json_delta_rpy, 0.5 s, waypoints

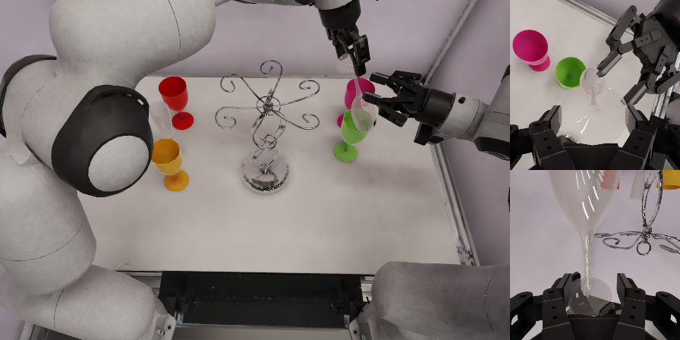R 455 -238 363, 40 92 2, -91 40 -9, 47. L 486 -181 407, -11 -37 -92, -90 -35 25, 66. Camera -98 9 947, 50 2 -87, 3 -100 -1

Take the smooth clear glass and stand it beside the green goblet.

{"right": {"position": {"x": 20.1, "y": 15.9, "z": -2.5}, "rotation": {"roll": 0.2, "pitch": -0.1, "yaw": -1.4}}, "left": {"position": {"x": -2.7, "y": -6.8, "z": 1.7}, "rotation": {"roll": -1.4, "pitch": 0.0, "yaw": 0.4}, "grip": 0.31}}
